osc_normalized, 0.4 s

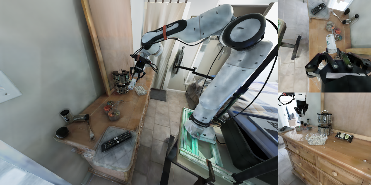R 559 45 519, 13 46 -88, 94 23 26, 40. Camera 234 598 801, 38 -75 -54, -88 -47 4

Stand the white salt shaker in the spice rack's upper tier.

[0.226, -0.251, 0.276, -0.329, -0.164, 0.221, 1.00]
